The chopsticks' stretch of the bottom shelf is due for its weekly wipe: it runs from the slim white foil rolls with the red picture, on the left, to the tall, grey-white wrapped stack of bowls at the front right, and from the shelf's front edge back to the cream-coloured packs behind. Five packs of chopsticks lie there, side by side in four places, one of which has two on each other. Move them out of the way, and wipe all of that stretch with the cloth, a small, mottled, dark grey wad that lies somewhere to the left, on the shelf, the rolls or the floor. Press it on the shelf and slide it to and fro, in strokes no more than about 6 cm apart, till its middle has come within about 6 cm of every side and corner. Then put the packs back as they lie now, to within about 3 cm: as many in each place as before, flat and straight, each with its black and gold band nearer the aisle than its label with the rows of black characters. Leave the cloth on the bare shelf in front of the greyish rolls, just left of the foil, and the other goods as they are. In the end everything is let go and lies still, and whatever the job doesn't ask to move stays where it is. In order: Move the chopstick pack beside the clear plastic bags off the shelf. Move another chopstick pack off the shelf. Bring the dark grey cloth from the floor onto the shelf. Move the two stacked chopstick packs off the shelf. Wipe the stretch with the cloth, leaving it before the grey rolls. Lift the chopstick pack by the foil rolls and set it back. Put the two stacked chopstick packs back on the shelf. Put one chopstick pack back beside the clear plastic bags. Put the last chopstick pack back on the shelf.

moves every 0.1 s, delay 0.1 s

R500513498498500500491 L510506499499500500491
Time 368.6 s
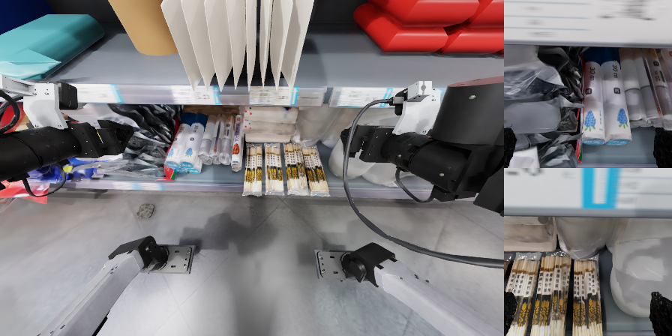C560 R569563308504556583600500496094 L416561311504554584600498496094

R500525496497500500491 L520512498498500500491
R500537494495500500495 L529520497497500500495
R500535494497500502500 L529520496498497500500
R499531495499500504500 L526515496501494501500
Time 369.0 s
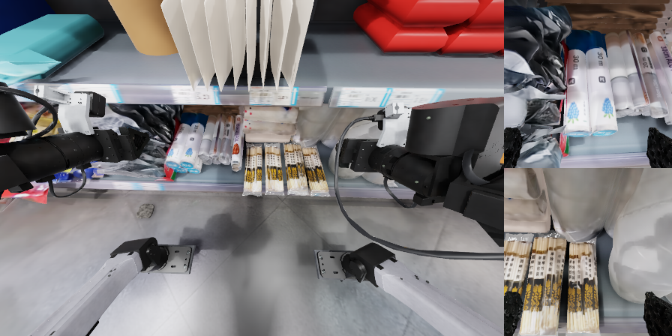C560 R569575306506563578600496496086 L425568311509560580599497490086

R498516499502500504500 L512505500503492501500
R497517502502500505500 L511504502504491500500
R496520505501500505500 L513505503504490500500
R497531504499501505500 L525511502503493500500
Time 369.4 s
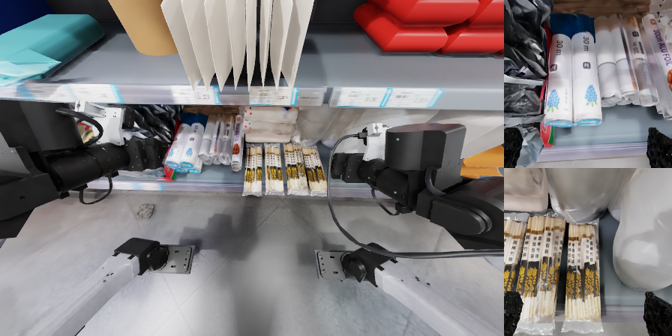C560 R569586304505567574600496497086 L434574309508563577600499490086

R498521504500501504500 L516506503503492499500
R498521508499501504500 L513506505504491499500
R497523512498501505500 L516508505503490499500
R498534513495501504500 L527515504502493499500
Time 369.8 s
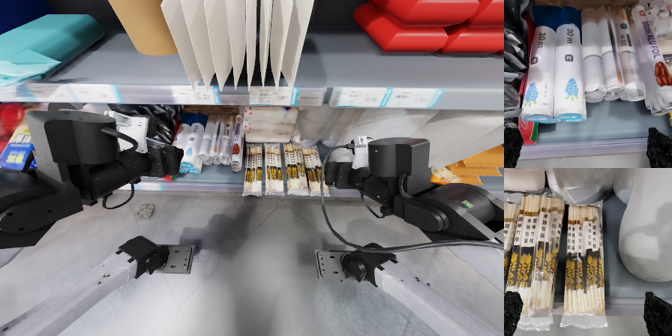C560 R569596304504571570600497497086 L443579307508563577600500490086

R497526511497500504500 L518510505502493499500
R496521512498500503500 L517510505503492498500
R496515513500500504500 L520510505503492498500
R497517515499500503500 L530513504503494498500
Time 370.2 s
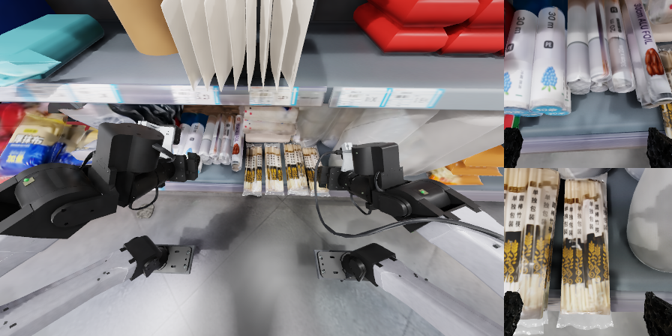C560 R569607306504577564600497497086 L452585306506567574600501491086

R498520513498500503500 L533516505501493499500
R498518512498499502500 L532517506501492498500
R497516512499499502500 L532514507501492498500
R498512511499499502500 L534510509502493496500
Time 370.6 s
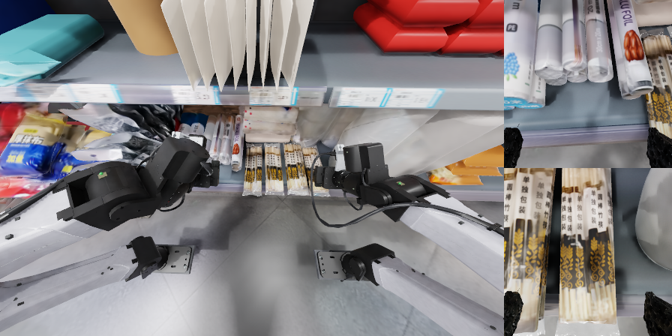C560 R569615308503581559600499496086 L464594305505570571599503490086

R498510510 L536507511502494496500
R498507508500499501500 L540502513503494495500
R498507507 L542501514503494495500
R499506506500499501500 L542503514502495495500
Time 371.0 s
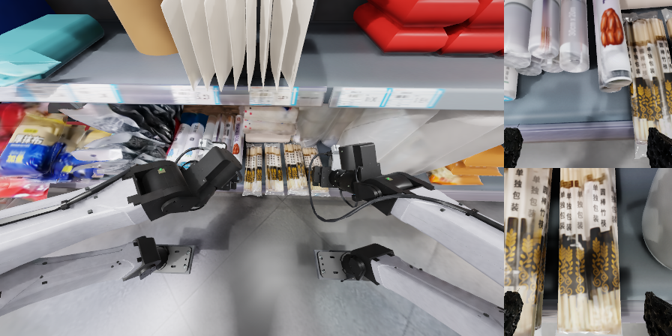C560 R569619310503582557600499496086 L476602306502574567600504492086

R499506506 L541505513501495496500
R499505505500499501500 L541507513500496497500
R499504505 L543507512500496497500
R500504504 L542509511499497497500
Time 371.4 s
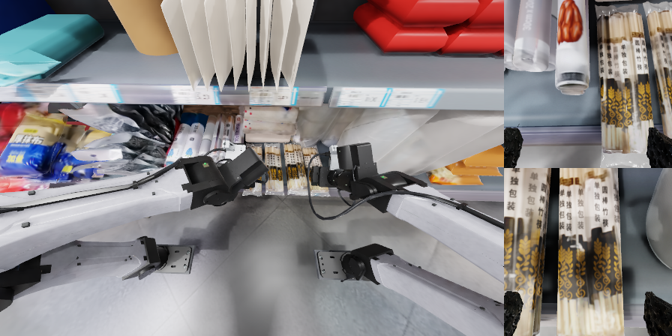C560 R569621311503583556600499496086 L489608308501576565600504494086

R500502503 L542511509499497497500
R499502503 L542512508498497498500
R499501503 L543514507497498498500
R500501502 L541515506496498499500
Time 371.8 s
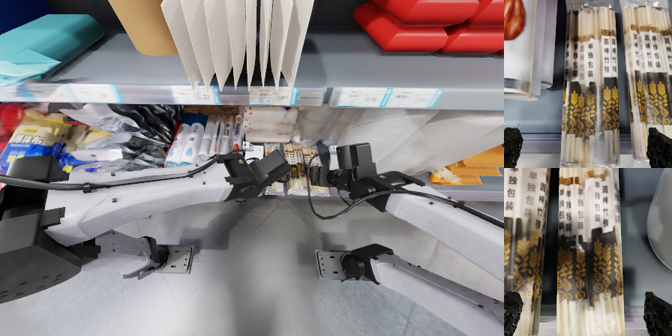C560 R569621311502583556600500496086 L502613311502578563600502495086

R500501502 L533515504495498500500
L527514502495499501500
L519512499495499502500
L513510498496499503500
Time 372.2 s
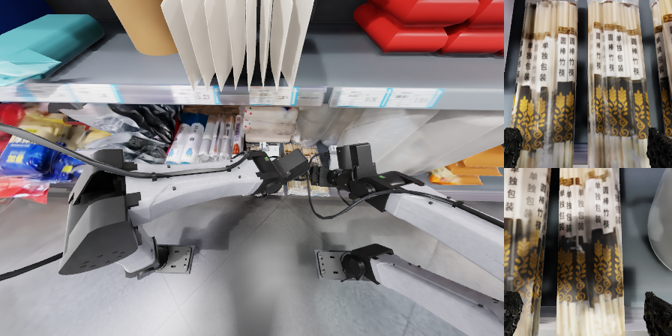C560 R569621311502582557600500497086 L515617313504579561600498496086

L511509498497499503500
L509509498497499504500
L507509498497500504500
L506508498497500504500
